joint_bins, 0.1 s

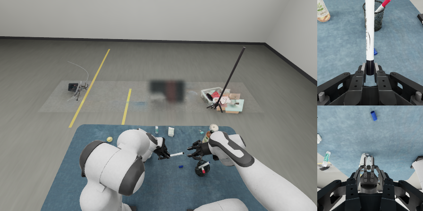R joints 14 -34 -26 -164 39 126 20, 341 -168 248, 10 70 -71, -99 13 -1, 37. L joints -80 4 55 -149 -78 134 94, 362 -29 129, -9 -68 -72, -99 13 0, 14. Camera -81 51 1124, 69 1 -72, 5 -100 3

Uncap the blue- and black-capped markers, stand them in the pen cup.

128 128 128 128 128 128 128 112 128 128 128 128 128 128 128 1
